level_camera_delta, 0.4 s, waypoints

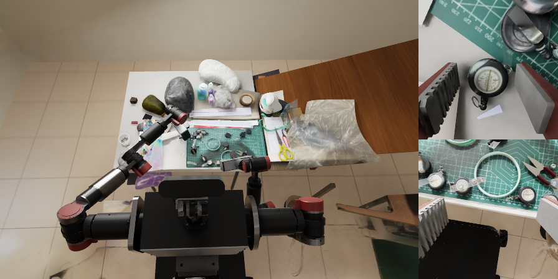R 130 1121 482, -9 89 44, 98 0 20, 70. L -126 1220 691, 15 98 10, 60 -1 -80, 44. Camera 1236, 1 88 48, 100 -2 0

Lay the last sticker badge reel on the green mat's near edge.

R502500502499500500499 L501504500500501500479
